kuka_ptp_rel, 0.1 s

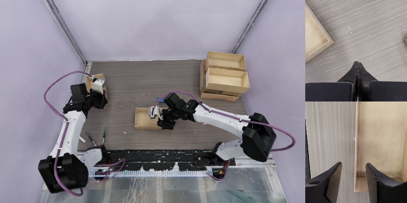R joints 49 83 54 -31 -24 -34, 171 -22 94, -2 62 -78, 100 1 -2, 42. L joints 10 62 47 -31 24 22, 293 296 152, 69 -30 -66, -38 -92 2, 0. Camera -113 16 856, 49 2 -87, 0 -100 -3

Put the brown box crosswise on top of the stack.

R: PTP_REL {A1 -0.03, A2 0.11, A3 0.15, A4 -0.08, A5 -0.04, A6 -0.03}
R: GRIP(41.8)
L: PTP_REL {A1 0.05, A2 -0.03, A3 -0.06, A4 0.04, A5 0.06, A6 0.22}
